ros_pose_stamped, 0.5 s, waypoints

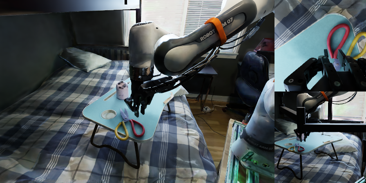R 430 325 345, 0 3 -100, 24 97 3, 28. Camera 144 684 734, 55 -65 -52, -77 -64 0
pose: {position: {x: 0.4301, y: 0.3249, z: 0.3450}, orientation: {x: -0.121, y: -0.993, z: -0.014, w: 0.003}}
gripper: {position: 0.0279}

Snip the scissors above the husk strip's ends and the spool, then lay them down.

pose: {position: {x: 0.4121, y: 0.3276, z: 0.3003}, orientation: {x: -0.134, y: -0.991, z: -0.014, w: 0.004}}
gripper: {position: 0.0278}
